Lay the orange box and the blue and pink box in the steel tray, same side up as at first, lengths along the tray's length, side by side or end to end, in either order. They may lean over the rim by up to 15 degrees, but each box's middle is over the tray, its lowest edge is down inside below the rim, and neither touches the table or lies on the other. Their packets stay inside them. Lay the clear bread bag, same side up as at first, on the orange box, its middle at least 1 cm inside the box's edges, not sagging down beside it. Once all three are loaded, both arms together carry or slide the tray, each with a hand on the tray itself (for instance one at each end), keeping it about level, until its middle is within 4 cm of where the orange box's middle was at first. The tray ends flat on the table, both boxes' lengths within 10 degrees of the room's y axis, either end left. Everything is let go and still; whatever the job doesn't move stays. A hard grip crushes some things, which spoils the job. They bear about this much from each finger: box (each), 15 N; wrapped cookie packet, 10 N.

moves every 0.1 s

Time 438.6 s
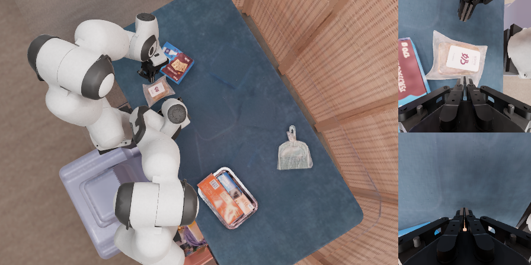C584 R465837316481594528418500443001e474696224 L445835345492588454423465447002e421682311

R492519513 L505520499
R486508523 L505510497
R484500524 L506501495
R488501518 L504500495
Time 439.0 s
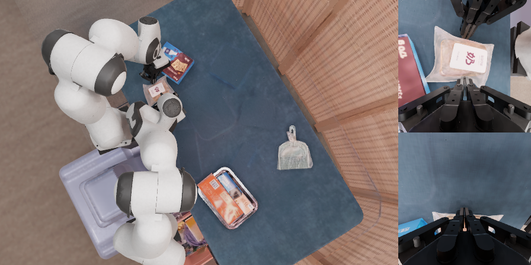C584 R460840323481594528418500443001e472701230 L447839344492588454423465447002e427684314

R497501509 L504500495
R498501505 L505499496
R498500502 L504500496
R498500502 L503500496
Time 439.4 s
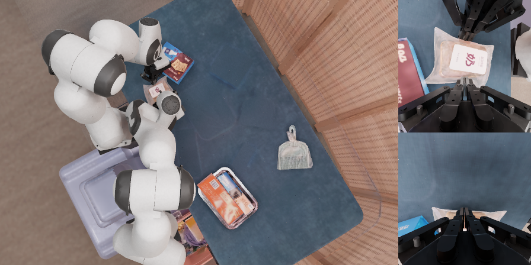C584 R459840325481594528418500443001e471702231 L447840343492588454423466447002e426684313

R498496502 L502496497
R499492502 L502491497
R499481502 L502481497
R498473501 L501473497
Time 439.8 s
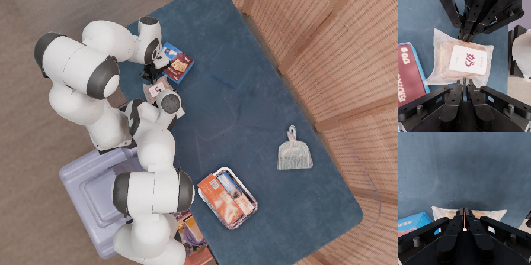C584 R459836326481594528418500443001e470699229 L448835343493589454423466446002e421682310

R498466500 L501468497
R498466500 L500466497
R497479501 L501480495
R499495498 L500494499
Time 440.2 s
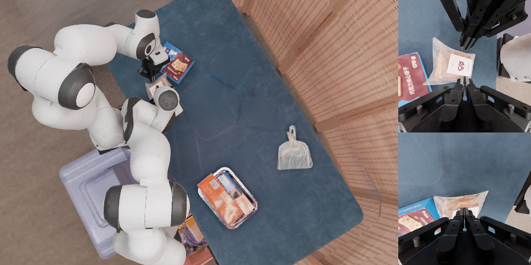C584 R458825326480594528418500443001e468694222 L448824342493588454423466446002e409680303

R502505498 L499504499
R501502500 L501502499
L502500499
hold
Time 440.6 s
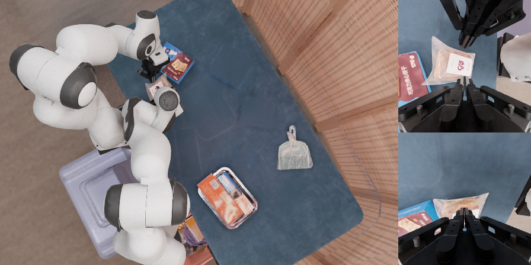C584 R459826326481594528418500443001e468694223 L448825342493589454423466446002e409680304

hold
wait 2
R504502497 L500502503502500496499
R509503495 L500504507505500492499
R512511494 L498512509507500489499
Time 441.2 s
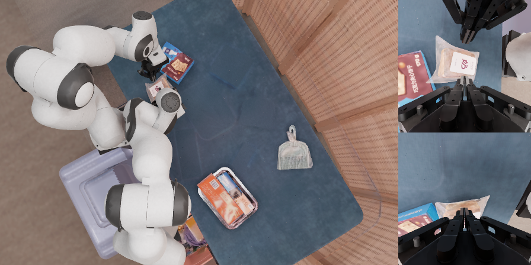C584 R461827324481594528418500443001e469694223 L448826344499591459421474445002e408680303

R510517494 L496518508507500489499
R504522498 L498523504504500494499
R500520501 L500521501
R498514503 L502517501
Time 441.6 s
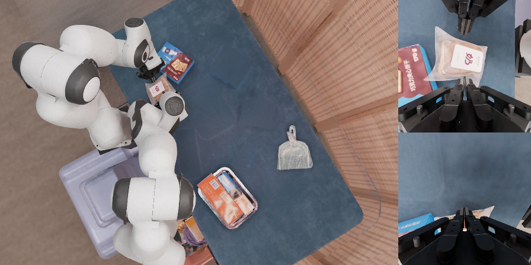C584 R463835323481594528418500443001e472697226 L448834345506593463419483444002e412681306

R499510502 L501512503
R499507504 L500507499
R497505507 L502504497
R495503509 L504502496
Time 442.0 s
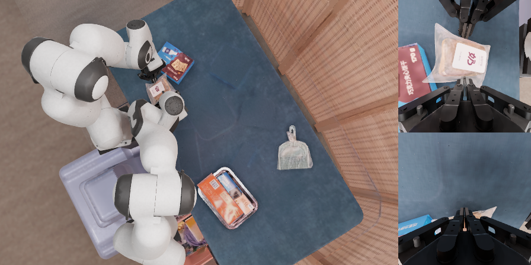C584 R462837324481594528418500443001e472699229 L448837344506593463419483444002e416681308

R496503507 L503503496
R498502505 L502502497
R498501504 L502502497
R498501504 L502501497
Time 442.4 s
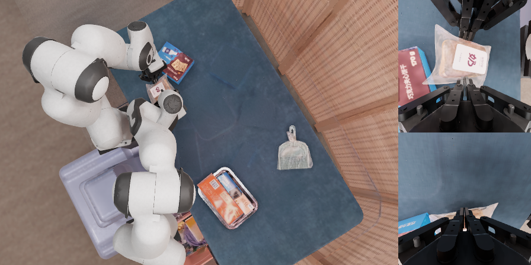C584 R461837326481594528418500443001e471700230 L449837343507593463419483444002e417681308

R498501504 L502501497
R498501504 L501501497
R498500504 L501501498
R498500503 L501501498
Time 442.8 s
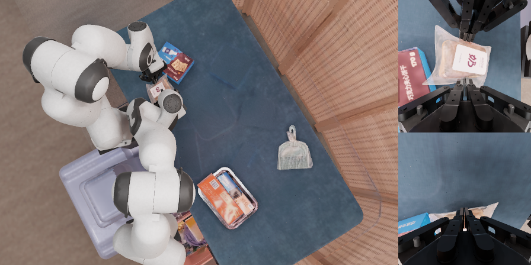C584 R461838326481594528418500443001e471700230 L450837343506593463419483444002e416681308

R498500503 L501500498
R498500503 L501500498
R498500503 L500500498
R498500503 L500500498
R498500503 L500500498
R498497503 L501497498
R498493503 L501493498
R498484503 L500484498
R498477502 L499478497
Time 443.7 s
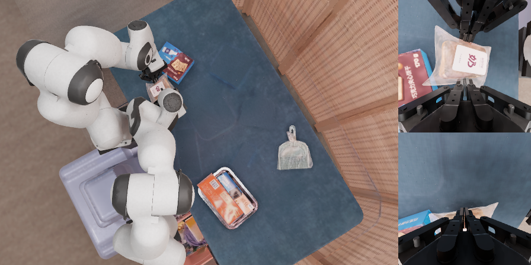C584 R461834326481594528418500443001e470699228 L450833344506593464419484444002e411681305

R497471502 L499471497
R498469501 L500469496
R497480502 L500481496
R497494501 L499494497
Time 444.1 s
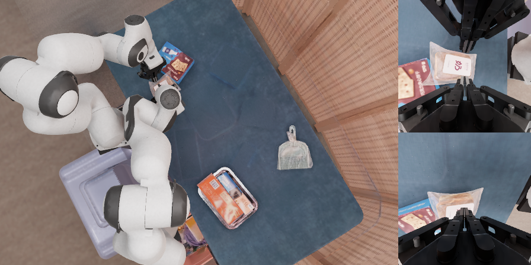C584 R460823327480594529418500443001e468694222 L451823342507593463419483444002e398680297

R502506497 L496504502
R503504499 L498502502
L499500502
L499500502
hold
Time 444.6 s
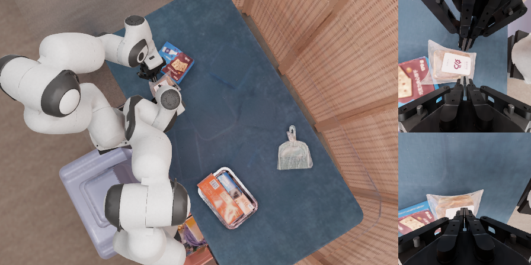C584 R460825327481594528418500443001e468694223 L450824342506593463419483444002e399680298

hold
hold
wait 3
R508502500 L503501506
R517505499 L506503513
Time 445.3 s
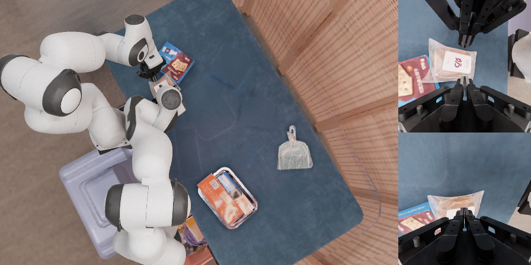C584 R462825327481594528418500443001e469695223 L450824344506593463419483444002e402680299

R521514500 L509511516
R517520501500499501499 L509517514499499500499
R505526503 L505525506
R500527503 L503527502
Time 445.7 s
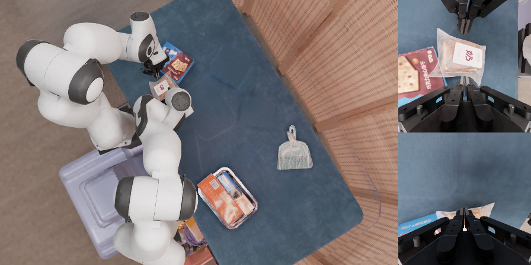C584 R468834326480594527418499442001e473698227 L452832349506592462419482444002e414681307

R495519507 L504520496
R493510511 L507511493
R494501511 L508501494
R497501506 L504500495
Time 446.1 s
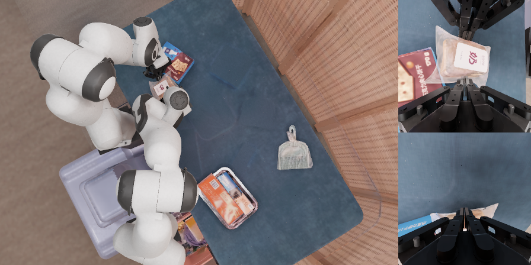C584 R466837329480594528418500442001e473702231 L454836347506592462419482444002e421682310

R499502503 L503499496
R498501504 L503499496
R498499502 L503498496
R498498501 L502497495
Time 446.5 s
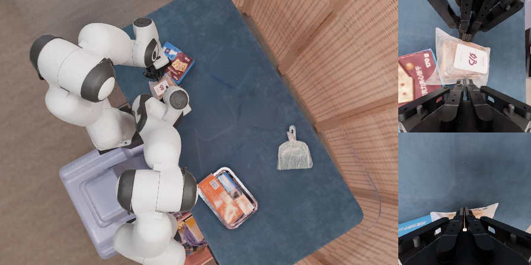C584 R466838329480594528418500442001e473702231 L454836346506592462419482444002e420682309

R500497497 L503496492
R501496494 L503496489
R502497491 L505497487
R503498491 L507499487
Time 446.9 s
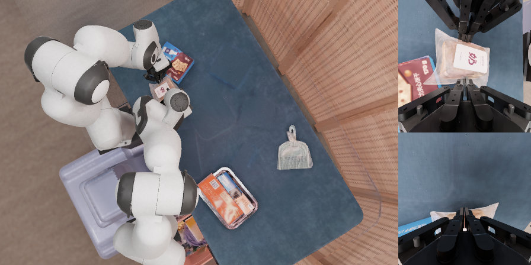C584 R467837326480594527418500442001e474700229 L455835343506592462419482444002e417681307

R504499491 L508500486
R505499491 L508500486
R504499491 L508499486
R504499491 L508499486
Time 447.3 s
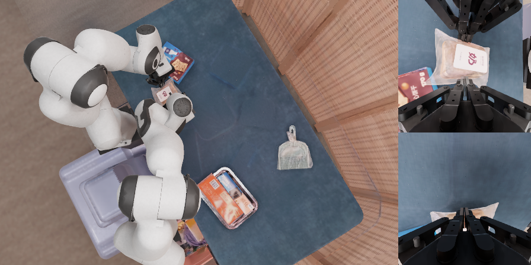C584 R470837321480594527418499442001e475698226 L458835338506592462419482444002e417681306

R504499490 L508499486
R504498490 L508499486
R504498491 L508499486
R504498491 L508499487
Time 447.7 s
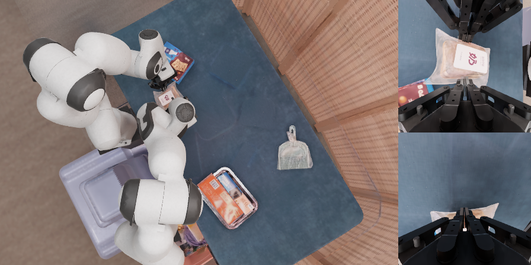C584 R472837316480594527418499442001e477697224 L460835333506592462419482444002e416681305

R504499491 L507500486
R505499491 L508499486
R504499491 L508499486
R504498492 L508499487
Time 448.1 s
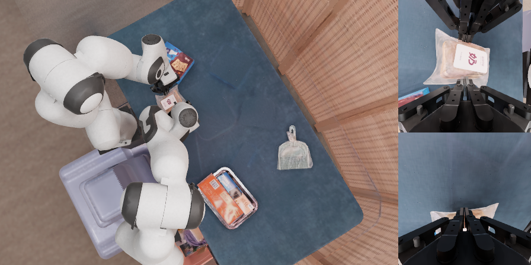C584 R475837312480594527418499442001e478696222 L463835329506592462419482444002e416680304

R501498495 L505499491
R501498497 L504499492
R501499497 L504499492
R502499495 L505499490
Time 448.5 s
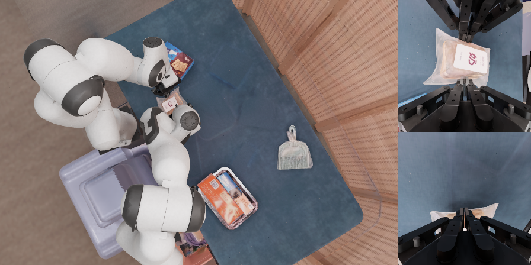C584 R476837309480594527418499442001e479695220 L464835326506592462419482444002e415680303

R501499497 L504499492
R500499498 L504499493
R501499497 L505499493
R501499497 L505499493
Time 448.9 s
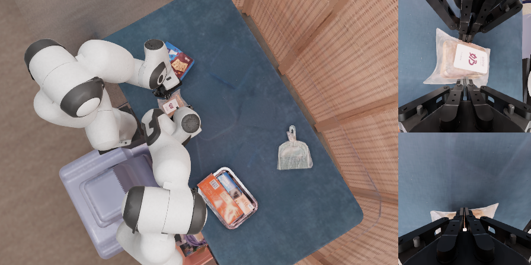C584 R477837307480594527418499442001e479694219 L465835324506592462419482444002e415680303

L503499495
R498498503 L501499497
R498499503 L501499497
R499499503 L501499498
R499499502 L501499498
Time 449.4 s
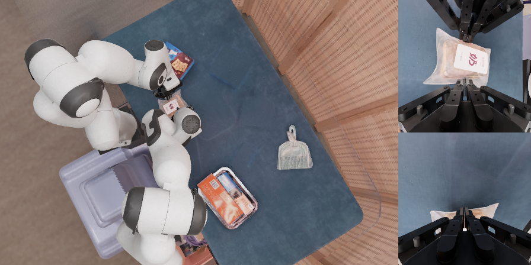C584 R477837307480594528418500442001e479694219 L466835324506593463419483443002e415680302

R499499502 L501499498
R499499502 L501500498
R499499502 L501500498
R501499499499500501499 L503500495499500501499
R503499496 L505500492
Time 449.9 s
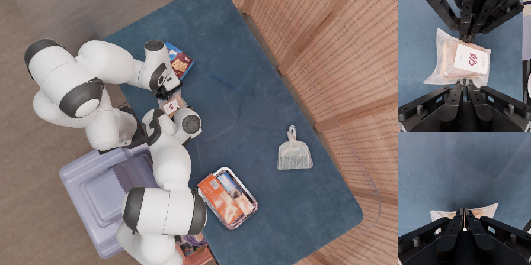C584 R477837306480594527418499443001e480694218 L466835323506592462420482443002e416680302

R506498492498500503499 L508500488498500503499
R508498490498500504499 L510500486497500504499
R509498487497499505499 L512500484496500505499
R511497486497500505499 L513500483496500505499
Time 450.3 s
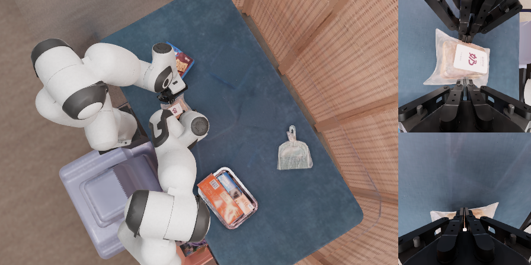C584 R481837301475594523418492443001e482693215 L470835318501591459421476444002e419680302

R510497485497500505499 L513501481497500505499
R510497485497500505499 L514500482497500505499
R510498485497500505499 L513500482496500505499
R510498486497500505499 L514500482496500505499
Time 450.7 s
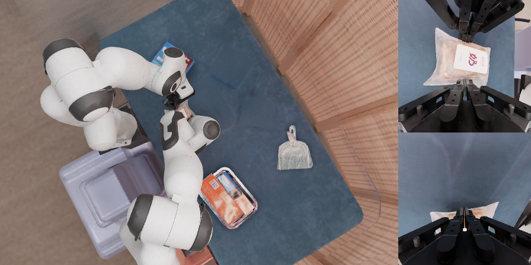C584 R486836294468593519419484443001e483691212 L474835311495589455423468445002e424681301

R511498486497500505499 L514501482496500505499
R511498485497500505499 L514501481496500505499
R510497485497499504499 L513500481496500504499
R510498485497499504499 L513500481497500504499
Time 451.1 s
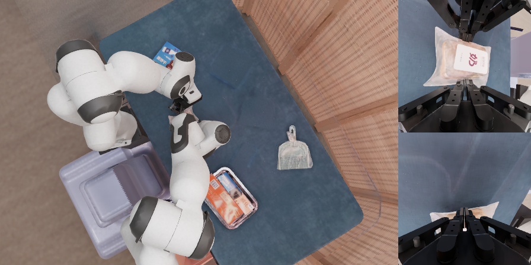C584 R491836287462591515421476444001e485691209 L479835304489586450425460447002e431682301

R508498484497500504499 L512500480498500504499
R509499484498500503499 L512501480498500503499
R508499483499500502499 L512501480498500503499
R507499483499500502499 L510501479497500502499
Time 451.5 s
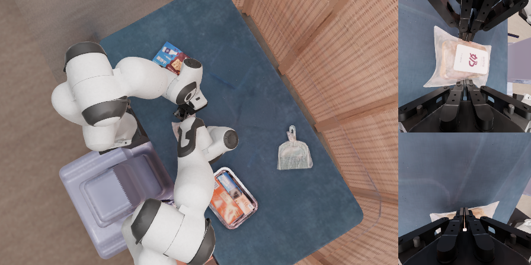C584 R495835280459590512422472445001e485690206 L483835297485584448427455449002e434683299

R506500482499500502499 L511501479498500502499
R506500483499500502499 L510501479
R504500482 L509501479
R504500482 L509501478499499501499
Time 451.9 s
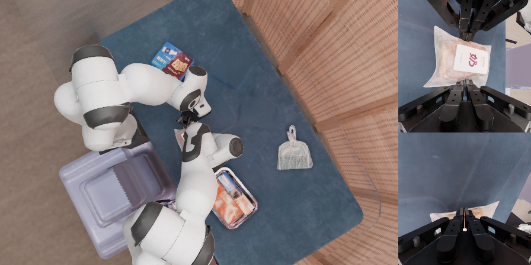C584 R498836272457590511422470445001e485688203 L486836289484583447428454449002e437684297

R504500482 L508501478
R504501482 L508502479
R504501482 L508501479
R503500481 L508501478
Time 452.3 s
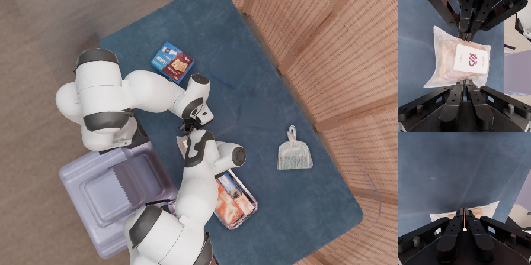C584 R500836264457590511422470445001e484687201 L488836281483583447428453449002e438684295

R503500482 L509502478
R503500484 L508502481
R501500490 L506502487
R500500492 L506500489
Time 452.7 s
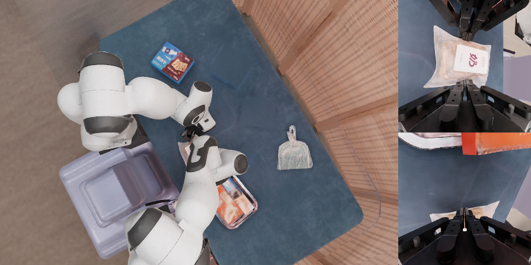C584 R502837258458590511422470445001e483686199 L490837275483583447428453449002e440685293

R500500492 L506500489
R500500492 L506500489
R500500494 L505501490
R499499498 L504501494
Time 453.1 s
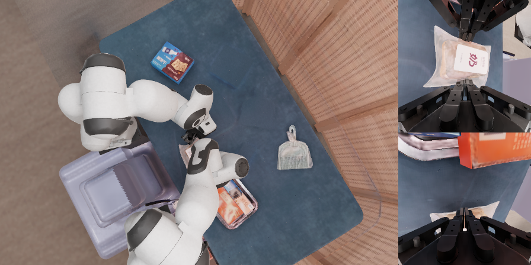C584 R503837255458590511422470445001e483686198 L491837271483583447428453449002e440685292

R499499496 L504500493
R499499495 L505500492
R500500493 L505500490
R499500496 L504501493
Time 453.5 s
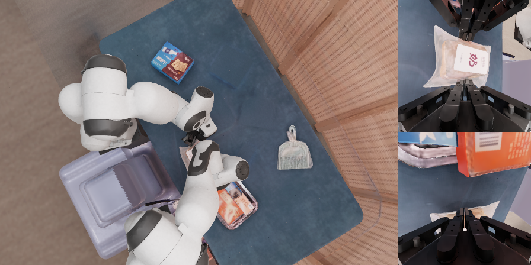C584 R504837253458590511422470445001e482685197 L491837269483583447428453449002e440685291

L503501496
R498499502 L503500498
R498499502 L503500498
R498499502 L503500498
R498499501 L503500498
R498499501 L503500498
R498499501 L503500498
R498499501 L503500498
R498497500 L504497497
R498495499 L504495496
R499492498 L504492495
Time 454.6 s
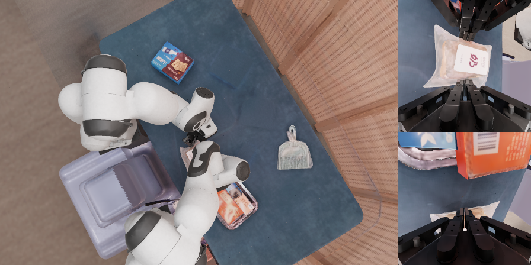C584 R504836252458590512422470445001e481685196 L492836269483583447428453449002e440685291

R499490497 L504489494
R499490496 L504488493
R499490495 L504488493
R499490496 L504489493
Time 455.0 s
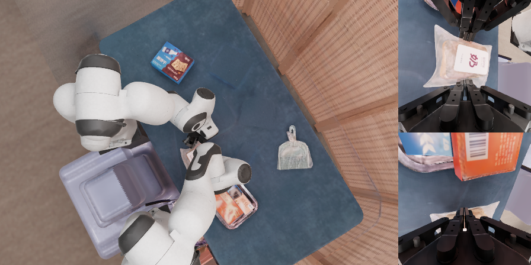C584 R505832250458590512422470445001e477683194 L493832267483583447428453449002e436684291

R500490496 L505489493
R500490496 L505489493
R499490496 L504489493
R499490496 L504489493
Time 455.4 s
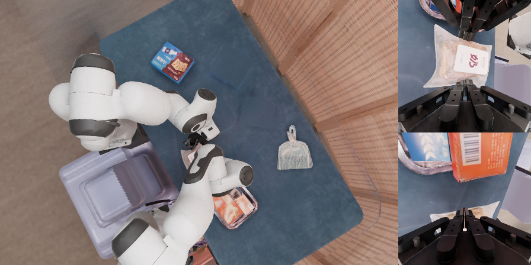C584 R506828249458590512422470445001e473682192 L494829265483583447428453449002e433683291

R499490495 L505489492
R500492494 L505490491
R500492493 L506490491
R501493493 L506491490
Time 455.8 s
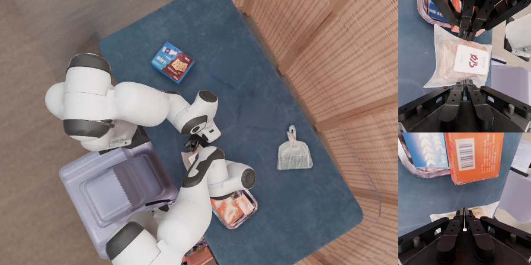C584 R507824246458590512422470445001e470681189 L495825263483583447428453449002e430682291

R501493492 L507491490
R502495490 L508493488
R503495489 L509493486
R504496485 L510494482
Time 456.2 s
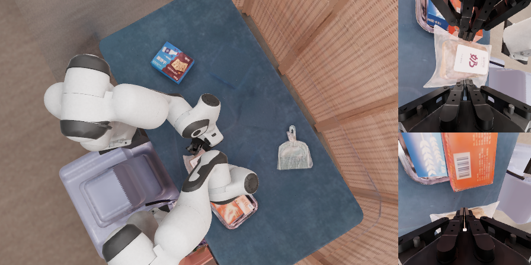C584 R509822242458590512422470445001e468680188 L497823258483583447428453449002e430682290

R505497483 L511495480
R506498481 L513498479
R507499482 L514500479
R507500482 L513500479
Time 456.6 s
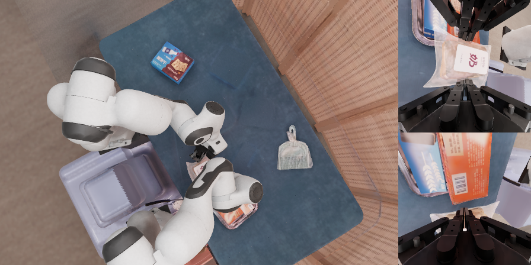C584 R513822234458590512422470445001e467680186 L500822251483583447428453449002e432682288

R506500482 L512500479
R506500482 L513499479
R506499481 L513500479
R506500481 L514500479
